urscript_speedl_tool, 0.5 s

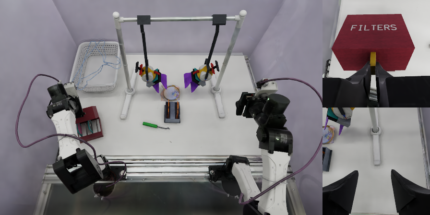R 346 660 402, -2 42 91, 100 0 2, 57. L -391 799 422, -18 83 53, 95 0 32, 8. Camera 956, 0 87 50, 100 0 0

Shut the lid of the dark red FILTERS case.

speedl(in_tool([0.000, 0.000, 0.000, 0.00, 0.00, 0.00]), a=5) # right
rq_move(88) # right
speedl(in_tool([-0.129, 0.002, -0.021, -0.01, 0.06, -0.01]), a=5) # left
rq_move(235) # left
